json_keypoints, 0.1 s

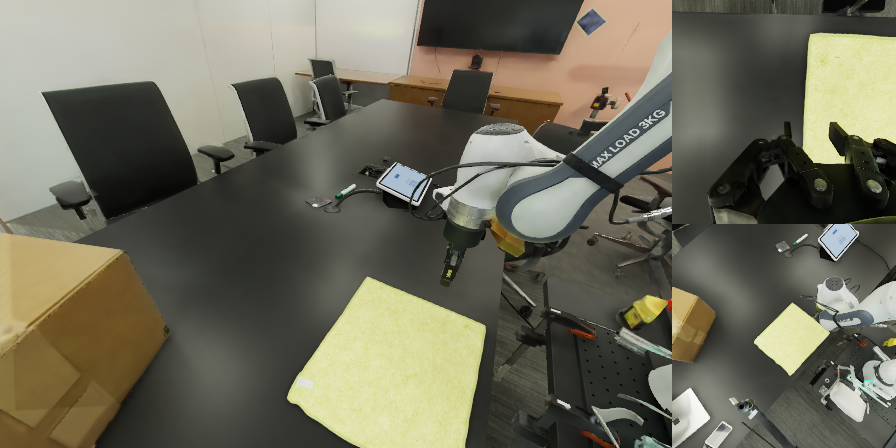R 455 -13 107, -2 -1 -100, -7 100 -1, 45. Camera 447 515 579, 42 -69 -59, -84 -54 3
{"arm": {"points": [457.2, -12.0, 227.4, 456.8, -45.5, 107.6, 452.5, 19.7, 107.2]}}

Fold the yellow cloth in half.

{"arm": {"points": [475.8, -1.9, 196.3, 476.0, -35.1, 76.4, 473.6, 30.2, 76.1]}}
